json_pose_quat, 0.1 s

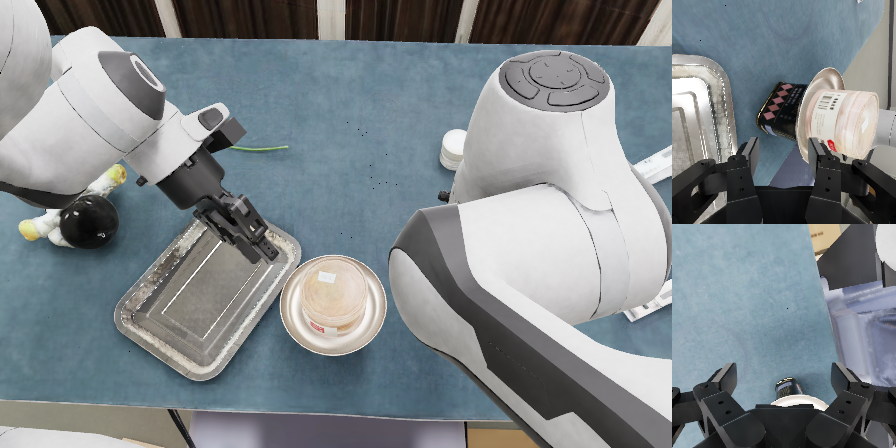R 276 -116 205, -2 -2 -100, -98 19 2, 85. L 332 142 127, -37 -65 -67, -31 -59 74, 44. Camera 3 -3 811, 49 6 -87, 12 -99 0
{"right": {"position": [0.276, -0.116, 0.205], "rotation": [0.015, 0.637, -0.770, 0.001], "gripper": 0.085}, "left": {"position": [0.332, 0.142, 0.127], "rotation": [0.393, 0.885, -0.226, -0.109], "gripper": 0.044}}

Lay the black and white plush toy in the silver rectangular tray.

{"right": {"position": [0.271, -0.150, 0.217], "rotation": [0.000, 0.648, -0.762, -0.004]}, "left": {"position": [0.355, 0.184, 0.133], "rotation": [0.354, 0.899, -0.238, -0.100], "gripper": 0.060}}
